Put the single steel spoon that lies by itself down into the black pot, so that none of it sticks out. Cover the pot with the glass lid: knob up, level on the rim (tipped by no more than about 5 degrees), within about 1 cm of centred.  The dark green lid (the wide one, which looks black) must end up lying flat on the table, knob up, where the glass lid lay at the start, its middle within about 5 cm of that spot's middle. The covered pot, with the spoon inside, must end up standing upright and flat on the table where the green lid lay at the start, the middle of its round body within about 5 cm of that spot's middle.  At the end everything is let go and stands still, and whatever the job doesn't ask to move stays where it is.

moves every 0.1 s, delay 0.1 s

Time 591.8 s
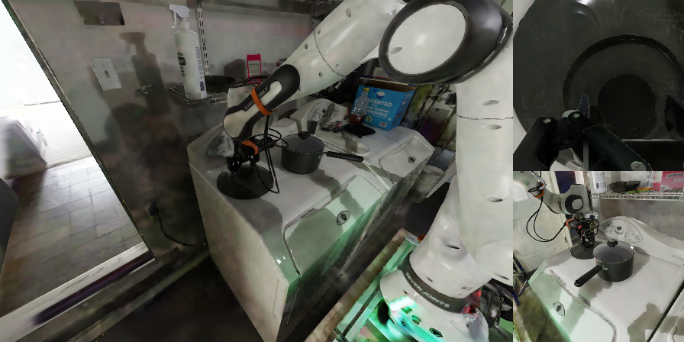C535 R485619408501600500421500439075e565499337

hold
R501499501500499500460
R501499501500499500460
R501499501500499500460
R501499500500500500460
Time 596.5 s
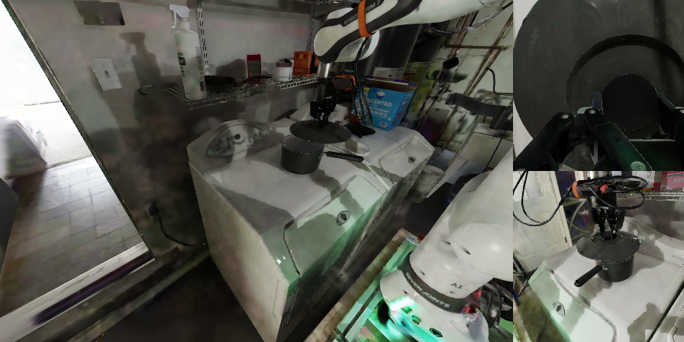C535 R565571434502600498421500438054e603482323

R549487520504500499490
R549487520504500499490
R549487521504499499490
R549489521504499499490
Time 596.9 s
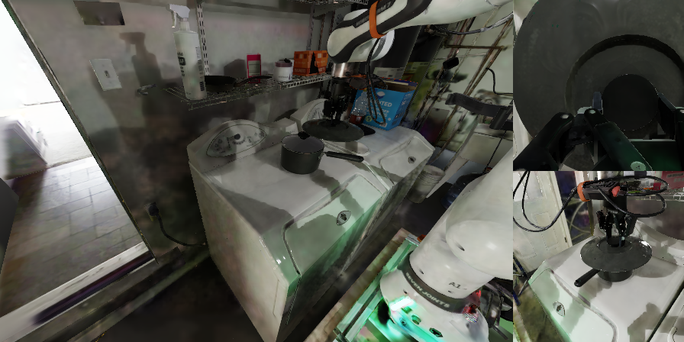C535 R578571437502600499421500438054e605482323

R549492522504499498490
R547498522503500498490
R546503523503500498490
R542512523503500498490
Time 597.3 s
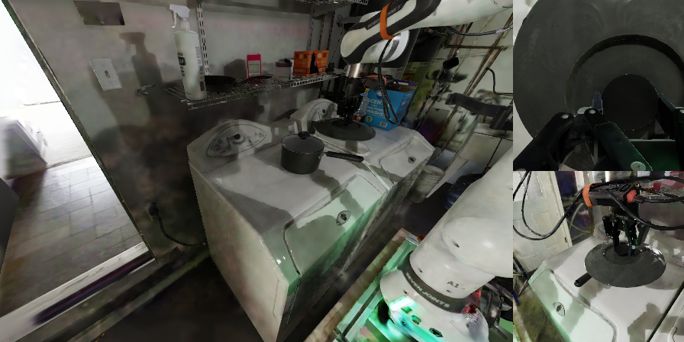C535 R592572441501600500421501438054e607482324

R539518523503500498490
R531526521503500498490
R524530520
R516534517
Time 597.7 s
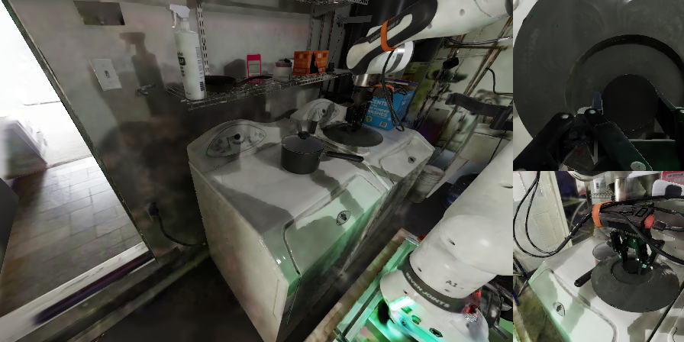C535 R604583444503600500422503438054e606483329

R511536516
R507536514
R504536513
R502536512
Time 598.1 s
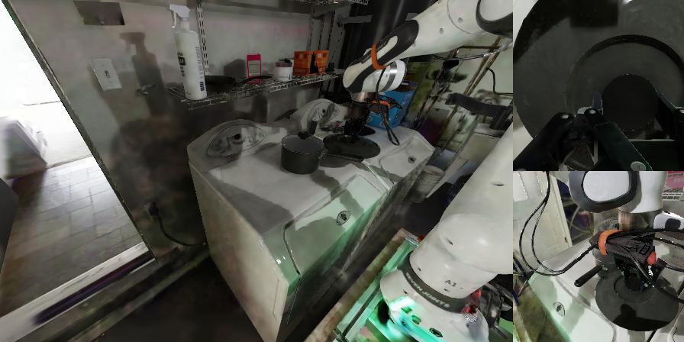C535 R605596445503600500422503438054e603485334

R501533512
R502522512
R501516512
R501511513503500500490
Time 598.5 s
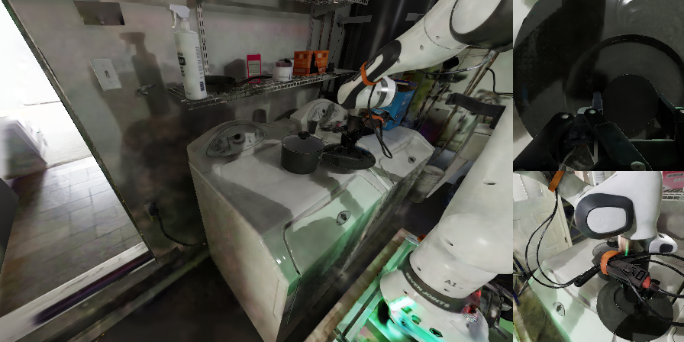C535 R605609445504600500422503438054e600487339

R501509513503500500490
R501506513503500500490
R501504513
R502502513
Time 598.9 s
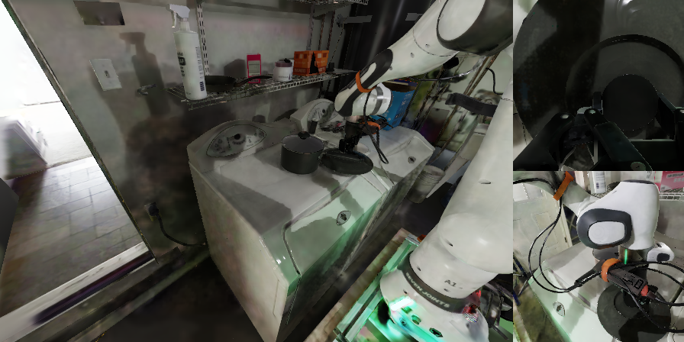C535 R605615445504600500422503438054e598489342

R502500513
R502498512
R502497512
R501498512
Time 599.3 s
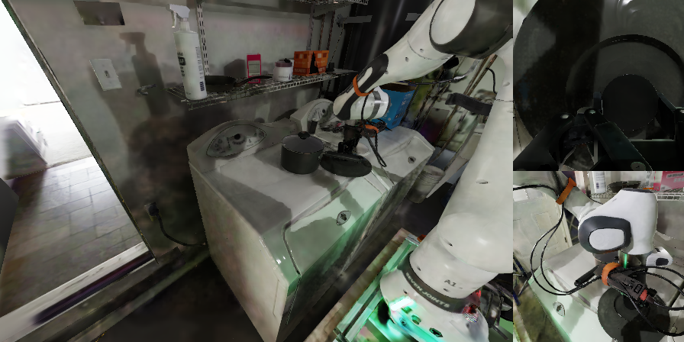C535 R604618445504600500422503438054e597490343

R501499511
R502499511
R502498511
R502498510
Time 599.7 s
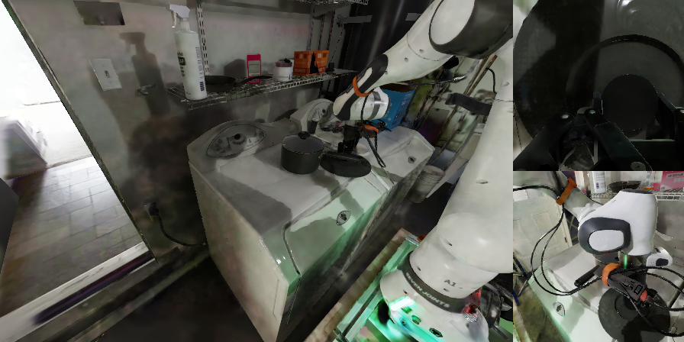C535 R604618445504600501422503438054e597490344

R502498510
R502498510
R502498510
R502498509
R502498509
